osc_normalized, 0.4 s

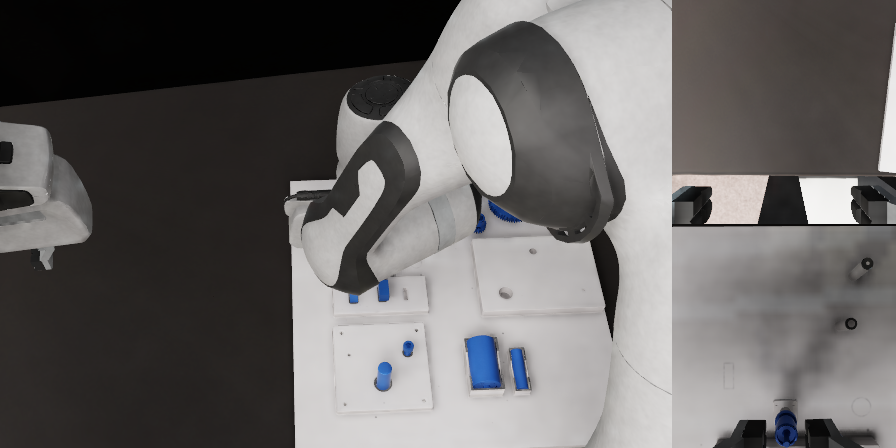R 453 -130 43, 1 0 -100, -12 -99 0, 22. L 330 244 308, -2 0 -100, -1 -100 0, 78. Camera -112 9 963, 55 -9 -83, -16 -99 0

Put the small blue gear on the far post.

[0.061, -0.246, 0.149, 0.009, 0.012, 0.001, 0.29, 0.000, 0.000, 0.000, 0.000, 0.000, 0.000, -1.00]
